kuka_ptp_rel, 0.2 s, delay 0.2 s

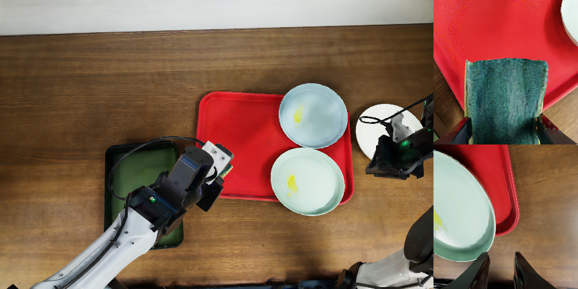R joints -27 100 76 -78 -13 -8, 262 -331 120, -8 29 -95, -31 -91 -26, 19. L joints -39 73 42 -20 0 2, 264 38 126, 48 -39 -78, -63 -77 0, 39. Camera 36 37 898, 36 -2 -93, -4 -100 0

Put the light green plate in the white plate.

R: PTP_REL {A1 0.42, A2 -0.12, A3 -1.85, A4 2.05, A5 -0.10, A6 0.54}
R: GRIP(19.9)
L: GRIP(28.0)
